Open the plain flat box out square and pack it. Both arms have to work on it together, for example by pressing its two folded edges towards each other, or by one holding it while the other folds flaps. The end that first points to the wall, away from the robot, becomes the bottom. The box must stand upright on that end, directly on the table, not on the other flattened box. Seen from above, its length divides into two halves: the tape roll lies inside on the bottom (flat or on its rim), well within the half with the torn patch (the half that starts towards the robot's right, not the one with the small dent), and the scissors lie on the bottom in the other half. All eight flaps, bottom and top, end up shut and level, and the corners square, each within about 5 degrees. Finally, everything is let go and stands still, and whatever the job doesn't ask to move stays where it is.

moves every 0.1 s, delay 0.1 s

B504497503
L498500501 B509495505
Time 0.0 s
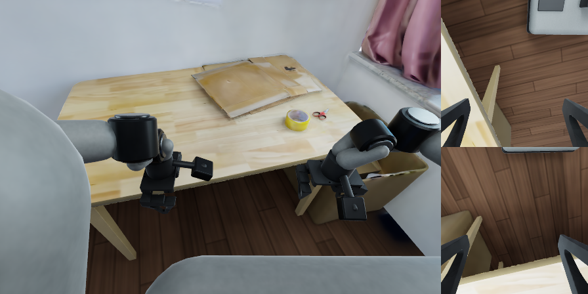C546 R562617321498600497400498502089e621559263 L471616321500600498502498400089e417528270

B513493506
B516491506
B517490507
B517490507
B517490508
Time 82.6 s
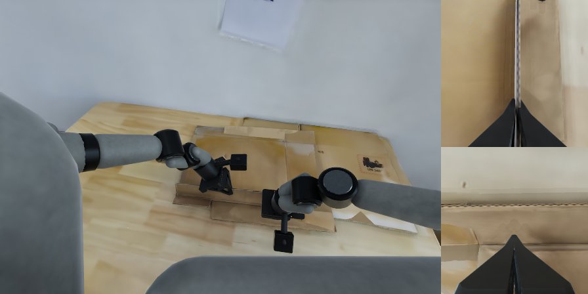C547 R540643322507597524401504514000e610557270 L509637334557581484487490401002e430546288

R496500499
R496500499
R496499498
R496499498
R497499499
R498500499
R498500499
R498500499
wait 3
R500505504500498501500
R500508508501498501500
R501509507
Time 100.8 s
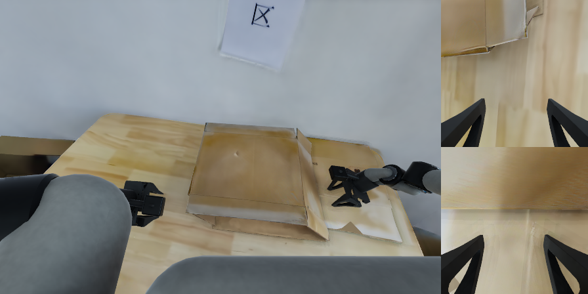C546 R597663346451587506512500599060e611561278 L460640329552580532488543411059e409543256

L500508534488499504500
L502507534488499503500
L509506533489500503500
L514507534490500504500
L520506535490500504500
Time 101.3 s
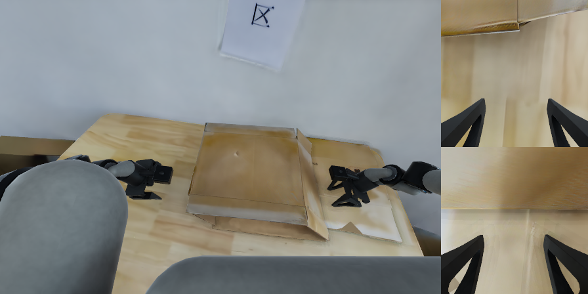C546 R597663346451587506512500599060e611561278 L461646345545588514487522403059e414563260

R499500500 L520505534491500504500
R498501500 L520505527492501503500
R498501499 L518504522493501503500
R498501499 L513504518494500503500
L508501511497500502500
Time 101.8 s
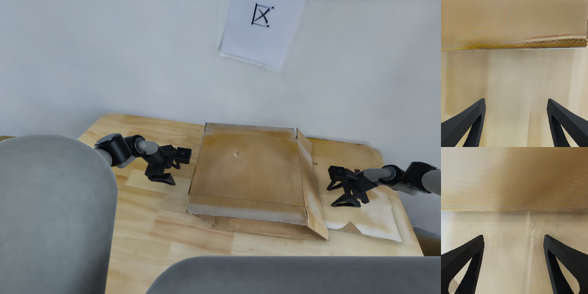C546 R596664346451587506512500599060e610561278 L469649358539592502486509401059e424575271

R498501500500501500500 L507501506497500502500
R497503499 L506504503496500503500
R496503499 L507503504497500503500
R496503499499501501500 L508501503497501502500
R496502499 L504501503497501502500
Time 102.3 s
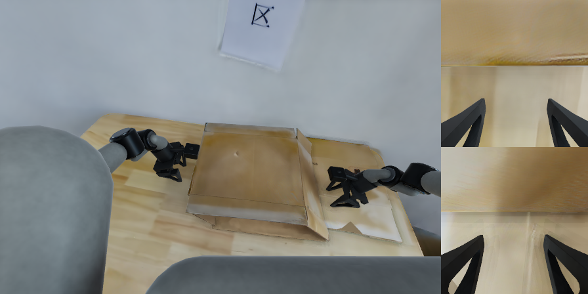C546 R596665346451587506512500599060e610561278 L472650361537593499486504401059e429577276

R496502499 L502502502
R499502499500502499500 L503502501
R498501499 L503502500498500502500
R498501499 L503502501497500502500
R498500501 L502500501
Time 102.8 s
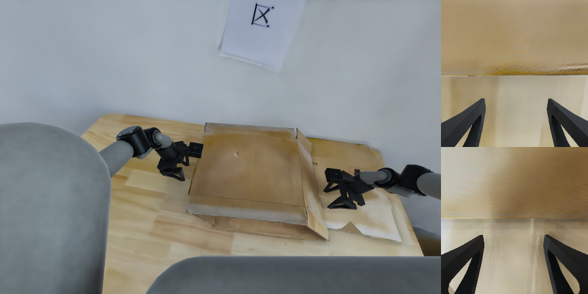C546 R594666345451587506513500599060e610562278 L474652362536593497487502401059e431578279

hold
hold
L499501498
L499501498
hold
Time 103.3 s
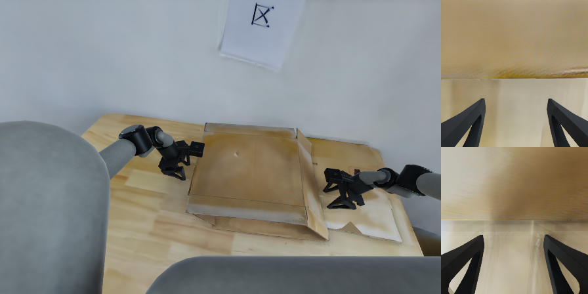C546 R594666345451587506513500599060e610562278 L475652362536593496486501401059e432578279

Re501500499 Le499501500
Re503501499 Le498503500
Re503501498 Le496504499
Re504500498 Le495505500
R502498500e505500498 Le493506499
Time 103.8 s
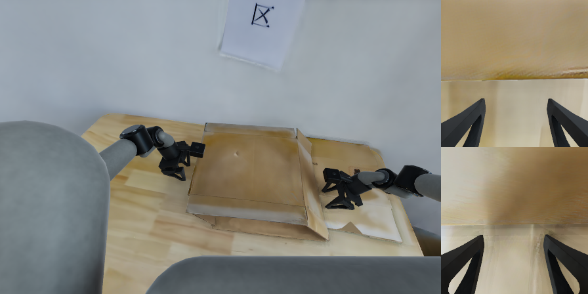C546 R593666346450586507514500599060e610563277 L474652362535594495486500401059e432579279

Re506500498 Le492507500
Re506501499 L501498500e491508500
Re505503499 Le491510500
R500499504e505503499 Le492508500
R498499500e506501499 L500498500e491507501
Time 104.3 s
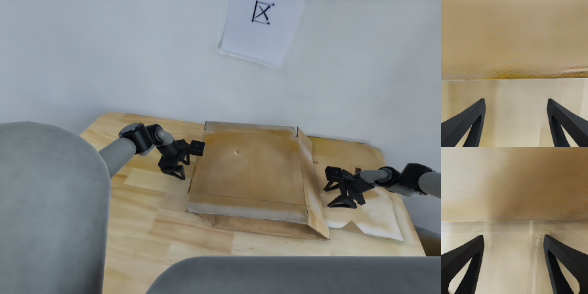C546 R592664347451587508515499599060e610562276 L473651363535594495486500401059e430579280

R500501496e506500498 L501498500e490508501
R502502499e506502498 Le491510501
R501498504e505502499 Le492509501
R498497501e506500499 Le490508501
R499500497e506500498 L500498501e489508502
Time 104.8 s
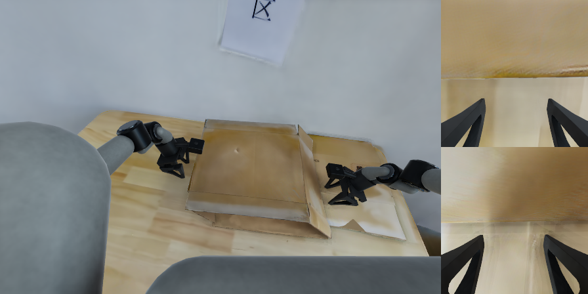C546 R593659346450587507514500599060e612557275 L474645362535594495486501401059e430576279

R502502499e505503498 Le490509502
R501499503e504502499 Le491509501
R498498499e504500499 Le491507502
Re504502499 Le492506501
R501498502e503501500 Le493504502
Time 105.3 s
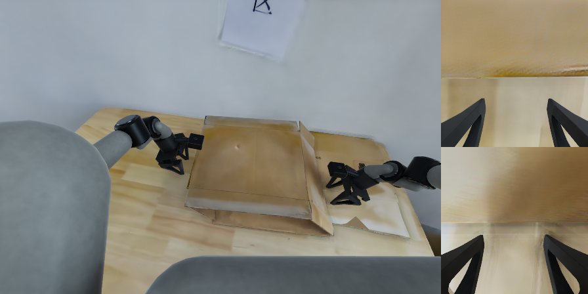C546 R593657346451587507514500599060e613554276 L473643363535594496486501401059e429575280

R500498500e502499500 L501497499e493503501
Re502500500 L501497500e493504501
Re502500500 Le493504502
Re502501500 Le493505502
Re502501500 Le492505502
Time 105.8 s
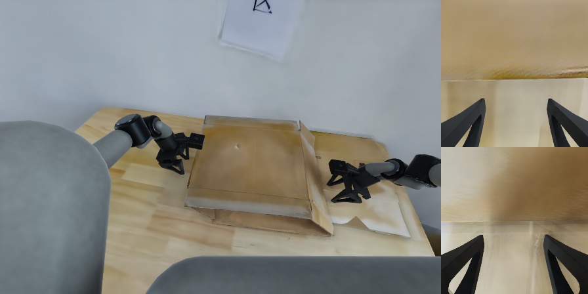C546 R593655347451587507514500599060e614554275 L474641363535594495486500401059e428575280

Re502502500 Le492506502
Re502502500 Le492506502
Re502502500 Le491506502
Re503502500 Le491507502
R501501502e502504500 L498503500e492507502
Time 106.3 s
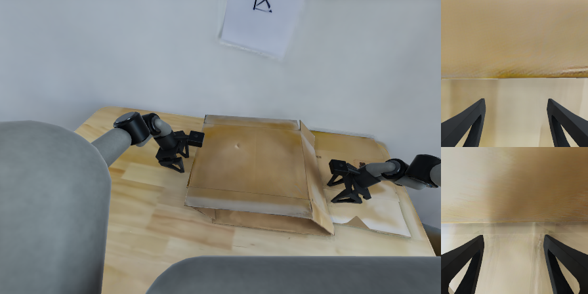C546 R593655345451587506514501599060e614553275 L473640364535594496486501401059e428574280

R500499504e501502500 L500502499e494505501
Re501500500 Le493504502
Re502500500 Le493503502
Re502500500 Le493504502
Re502501500 Le493505502
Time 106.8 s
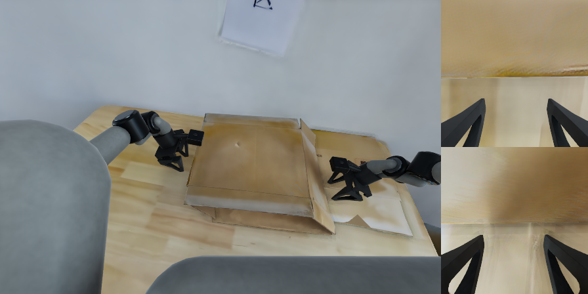C546 R588648350450587507514500599060e610548277 L470634365535594496486501401059e424569282

Re502501500 Le493505502
Re501501500 Le493505502
R500502499e501502500 Le493504502
Re501502500 Le493504502
Re501501501 Le493504502
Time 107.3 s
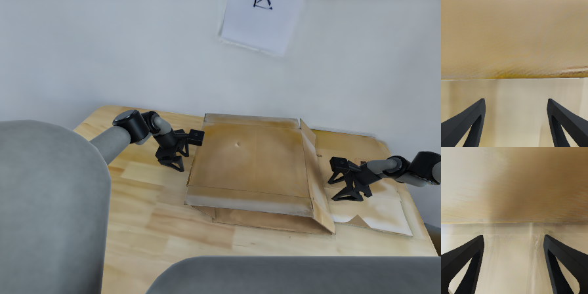C546 R588648349450587507514500599060e611548277 L470634365535594495486500401059e424569282

Le493504502
Le493504502
Le493504502
Le493504502
R497501502500499501500 L507501498500500501500
R494502504501499502500 L513502495500499502500
R492503503501499503500 L516501495
R487501504501498504500 L518501494500500501500
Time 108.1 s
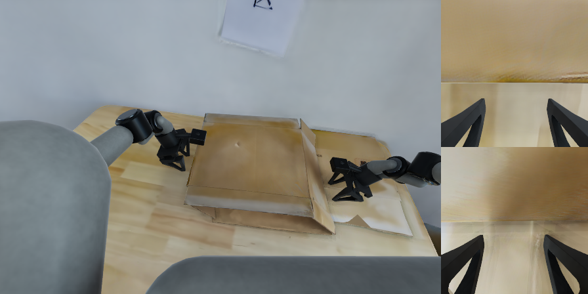C546 R588648350450586507514500599060e610549278 L473633364533594496488500401059e424569281

R483503500501498506500 L513498494e498495501
R482503499501498508500 L512496492501500499500e495493499
R480502497501497513500 L508493487501498496500
R472502495501496517500 L505490484500497493500
R468503493501495519500 L503492480500497491500
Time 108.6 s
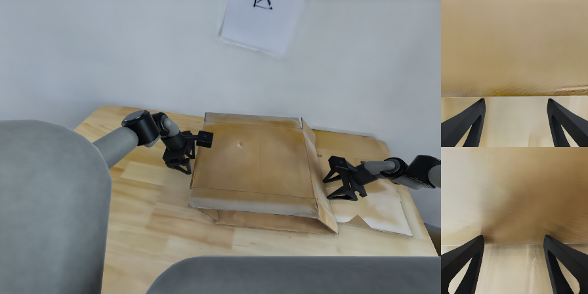C546 R584648351438578508511499599060e609553278 L476630359536593497492500400059e421567279

R465503493501494520500 L500495478499497490500
R472505493500496514500 L502498485499499494500
R474506491499497513500 L501501487500499494500
R475506490499496513500 L503500487501499492500
R473507489499496514500 L502502484500499491500
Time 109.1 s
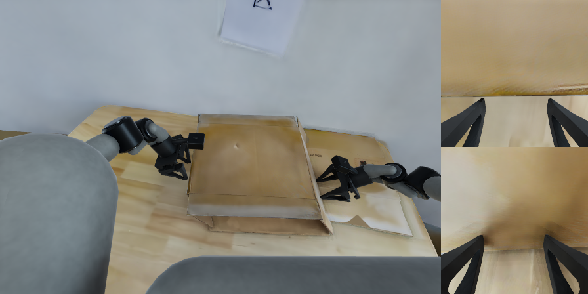C546 R577647350423563506506499600060e606561279 L473628352546589498497500400059e416566272

R477507491499496509500 L503501490500499495500
R480508491499497508500 L505501492500500495500
R480507491499497508500 L507499492501500494500
R479508490499497508500 L505500492501500494500
R480508490499497508500 L506501492500500495500
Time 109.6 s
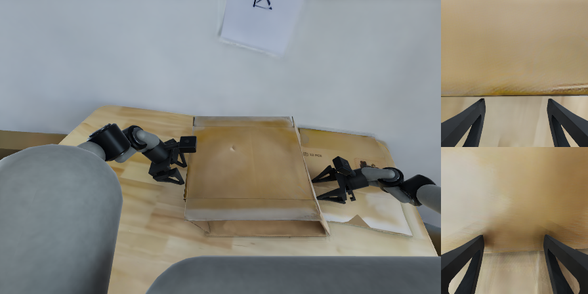C546 R574646349416554504504499600060e603566280 L471628349551586500500500400059e413565267

R481508490499497507500 L506500493500500495500
R481509489498497507500 L507499493501500495500
R481508490498496507500 L506500493501500495500
R482509490499497506500 L506500495501500496500
R484508491499498504500 L507501496501501497500
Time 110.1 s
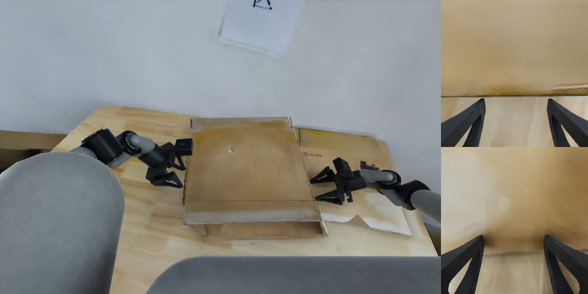C546 R572646349412548502502499600060e601570280 L471628346555584500501500400059e411564264

R485509491498498503500 L508500498
R486509491498498503500 L508499498
R486509492498498503500 L508499498
R486508492499498502500 L508499498
R486508492499498502500 L508499498
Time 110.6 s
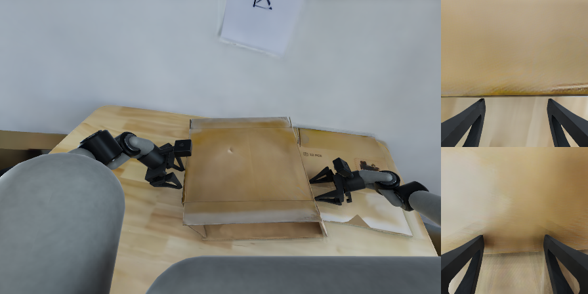C546 R571646349412547502502499600060e600570281 L471628346555584501501500400059e411563264

R486508491499498502500 L507499498
R486508491498498502500 L507500498
R486508491498498502500 L507500498
R486508491499497503500 L507500498
R486508491499497503500 L507500498
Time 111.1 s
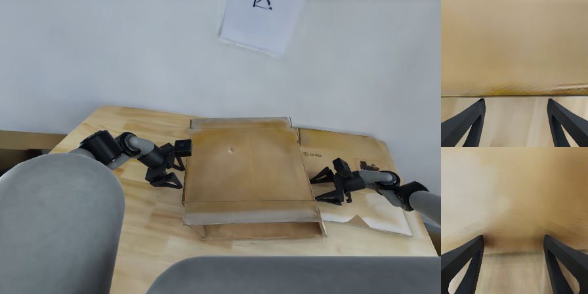C546 R571646349412547502502499600060e601570281 L471628346555584501501500400060e411564264

R486508492499498502500 L507500498
R487509492 L507500498
R486509491498498502500 L506500498
R486508491498498502500 L506500498
R486508492498498502500 L506500498
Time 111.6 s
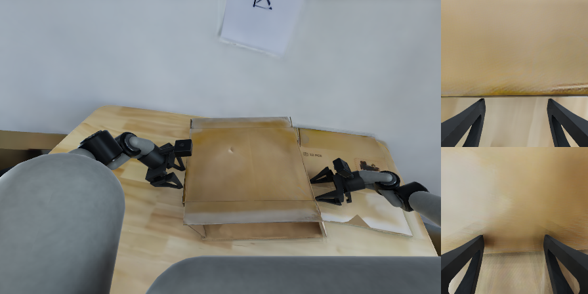C546 R571646349412547502502498600060e600571281 L471628346555583501501501400060e411564264

R486507491498498502500 L509499498
R487506492498498502500 L512498498
R487506492498498502500 L511499498
R488506493499498502500 L509500499
R488506493 L507500500
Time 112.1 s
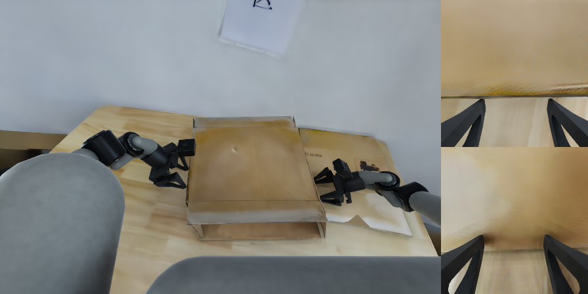C546 R571646348412547502501499600060e601570280 L474627346556583501500501400060e411564264

R488505494 L507500499
R489505494 L507500499
R489505494 L507500500
R490504495 L507500501
R490504495 L504500501
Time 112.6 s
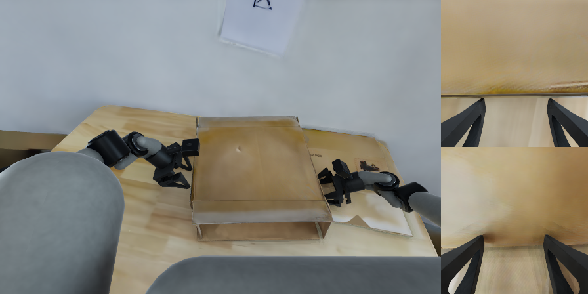C546 R570647347412547501501499600060e601571280 L477627345557582500499500400060e412565265

R490504496
R491504496
R493503497
R495502499
R496501499
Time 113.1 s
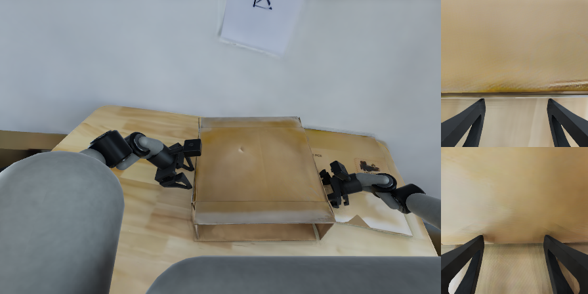C546 R569647346411546500500500600060e600571280 L478627345557582500499500400060e412565265

R497501499
R498501499
R498501499
hold
hold
hold
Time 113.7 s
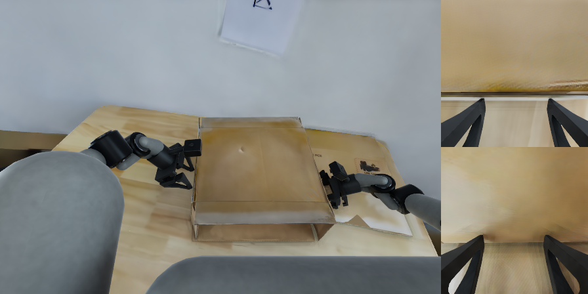C546 R568648346411546500500500600060e600572280 L478627345557582500499500400060e413566265

hold
R509500503 L493505503500500492500
R518499505500500502500 L486509505500500484500
R517491513 L484514511498499481500
R513485518 L489516513497499482500
R507479523500500500500 L497512519499500481500
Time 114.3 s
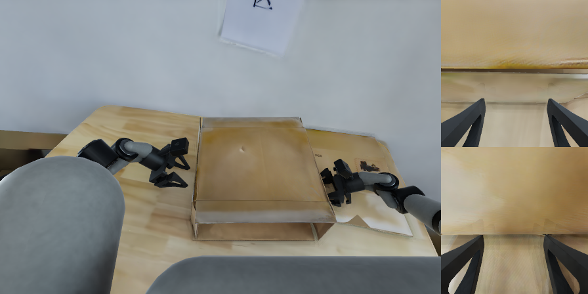C546 R570646348409542498498501600060e596573284 L474631350574567500499500400060e416572265

R508472530 L498509524500500480500
R507475529 L500509524499499483500
R505481526 L503504526500499485500
R500488520 L507500521501500490500
R495491515 L509498515501500494500
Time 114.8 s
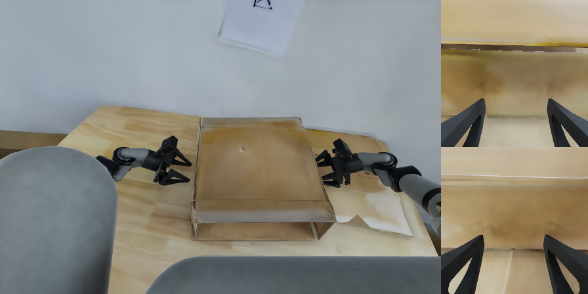C546 R569636360409541499498499600060e595570288 L476636360590544500501499400060e427582273

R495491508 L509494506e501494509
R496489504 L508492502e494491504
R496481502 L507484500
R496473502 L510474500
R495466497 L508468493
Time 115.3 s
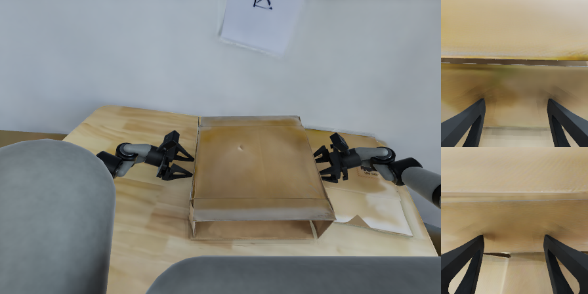C546 R568632361410544500501502600060e600564286 L477631362589545501501500400060e426579274

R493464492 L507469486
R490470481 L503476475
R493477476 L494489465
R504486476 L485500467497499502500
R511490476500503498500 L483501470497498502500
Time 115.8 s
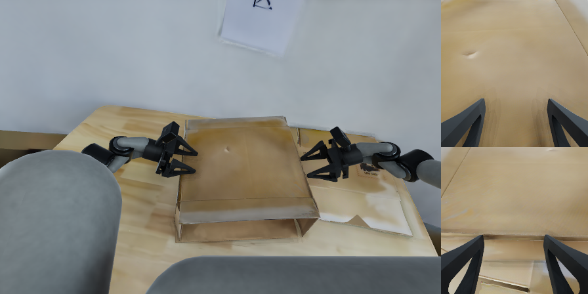C546 R560620349409540496496501600060e610553277 L479619350591542499498501400060e416572265

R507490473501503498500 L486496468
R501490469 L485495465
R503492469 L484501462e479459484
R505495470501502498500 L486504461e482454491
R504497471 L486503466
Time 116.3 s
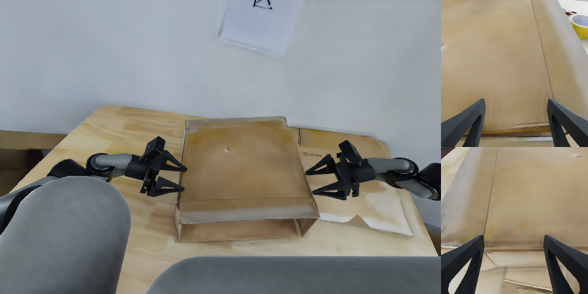C546 R557617333408540498499502600060e615542269 L474616334591542501500501400060e407558257

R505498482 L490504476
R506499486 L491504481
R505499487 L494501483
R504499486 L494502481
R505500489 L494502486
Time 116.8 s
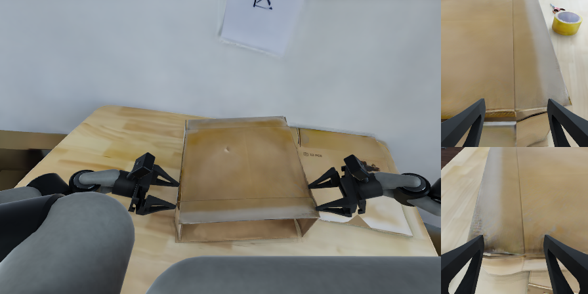C546 R555617323409541498499502600060e617537264 L471617323591542500500500400060e404543257

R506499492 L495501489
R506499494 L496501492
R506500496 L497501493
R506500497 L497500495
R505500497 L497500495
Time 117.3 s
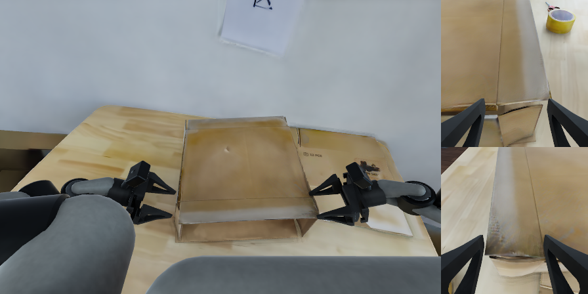C546 R555617319409541499499502600060e617535263 L470617319590543500500500400060e404537259

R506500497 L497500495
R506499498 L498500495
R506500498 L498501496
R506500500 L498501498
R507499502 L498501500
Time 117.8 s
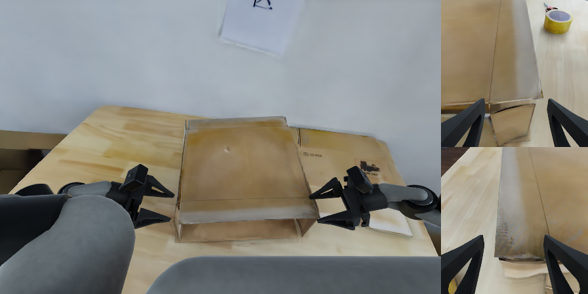C546 R554617317409541499499502600060e617534262 L469617317591542500501500400060e404535259

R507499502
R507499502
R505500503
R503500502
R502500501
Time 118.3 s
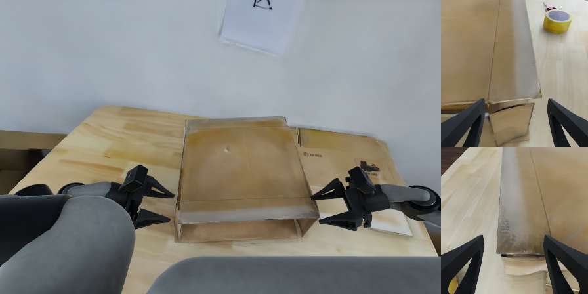C546 R556617317409542499500501600060e617533261 L469617317591542500500500400060e403535259

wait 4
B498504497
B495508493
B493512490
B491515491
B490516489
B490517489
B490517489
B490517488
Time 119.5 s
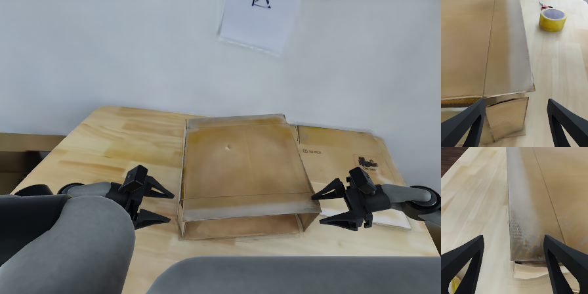C546 R558621311409542500501501600060e619537255 L471621312591542499499500400060e405539255

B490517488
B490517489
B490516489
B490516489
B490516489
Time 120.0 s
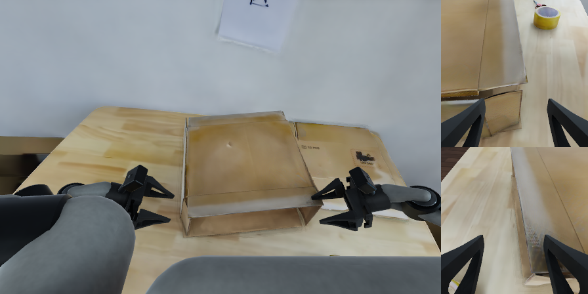C547 R561622311409542499499501600060e623538257 L475622311591542500501500400060e409540253

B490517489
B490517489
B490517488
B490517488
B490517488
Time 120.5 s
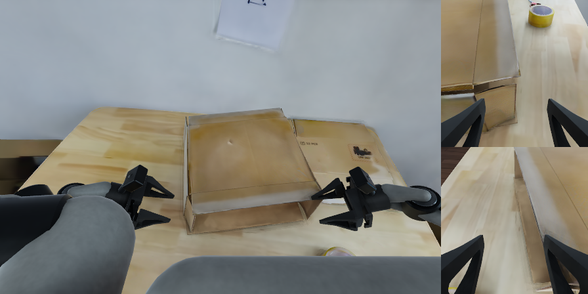C546 R559621313409542499500501600060e621537258 L473621314591542500500500400060e407539256

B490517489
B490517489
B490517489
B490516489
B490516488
